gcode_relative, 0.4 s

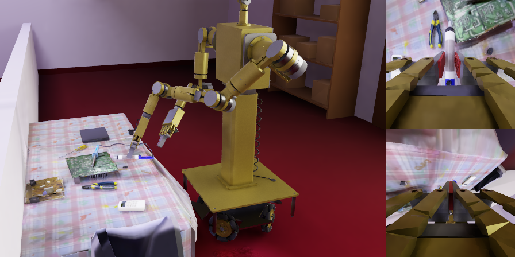R 450 43 154, 59 46 -66, -29 89 36, 0. L 606 58 129, 44 5 -90, -25 -95 -17, 18. Base. Camera 917 1824 907, -32 -88 -34, -94 34 0

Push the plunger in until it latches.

T1 G91 G1 X7.0 Y16.6 Z-5.3 A-4.4 B-5.8 C6.5 S0.0
T2 G91 G1 X0.0 Y-0.3 Z-0.1 A0.0 B0.0 C0.0 S0.0
